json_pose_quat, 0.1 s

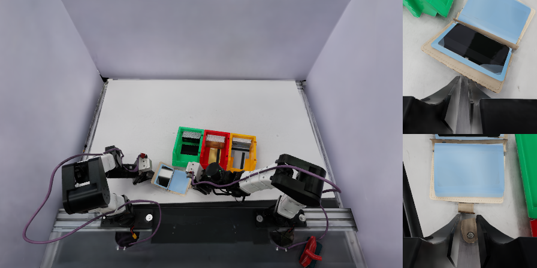R 138 38 22, 21 78 -59, 96 -27 0, 19. L 179 223 28, 18 -84 -50, -98 -21 0, 9. Camera -169 17 957, 52 -1 -86, 0 -100 1
{"right": {"position": [0.138, 0.038, 0.022], "rotation": [0.274, -0.711, -0.540, -0.358], "gripper": 0.019}, "left": {"position": [0.179, 0.223, 0.028], "rotation": [0.313, 0.676, -0.544, 0.387], "gripper": 0.009}}

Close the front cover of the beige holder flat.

{"right": {"gripper": 0.009}, "left": {"position": [0.180, 0.212, 0.048], "rotation": [0.324, 0.659, -0.564, 0.378], "gripper": 0.016}}
